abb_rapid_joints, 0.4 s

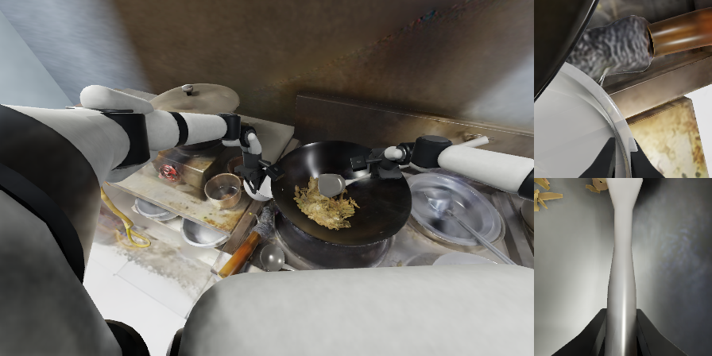R joints -29 66 -41 -108 -20 25 -52, 536 -310 171, 32 1 -95, 95 1 32, 16. L joints -67 22 -79 -62 -1 -13 -80, 486 97 173, -35 0 -94, -69 67 26, 7. Torso joints 689. Base. Camera 65 55 678, 68 0 -73, -3 -100 -3
T_ROB_R: MoveAbsJ [-28.8,65.7,-40.6,-108.2,-20.4,24.7,-51.9], vmax, fine, tool0;
T_ROB_R: g_MoveTo 15.6;
T_ROB_L: MoveAbsJ [-66.5,21.9,-79.5,-61.6,-1.2,-13.0,-80.2], vmax, fine, tool0;
T_ROB_L: g_MoveTo 7.4;
Set_torso [689.0];
Set_base [0.0,0.0,0.0];

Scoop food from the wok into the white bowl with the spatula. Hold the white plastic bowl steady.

T_ROB_R: MoveAbsJ [-28.5,62.9,-39.7,-105.7,-18.1,21.6,-55.3], vmax, fine, tool0;
T_ROB_R: g_MoveTo 0.0;
T_ROB_L: MoveAbsJ [-67.6,21.0,-81.5,-60.1,0.5,-13.8,-79.3], vmax, fine, tool0;
T_ROB_L: g_MoveTo 0.0;
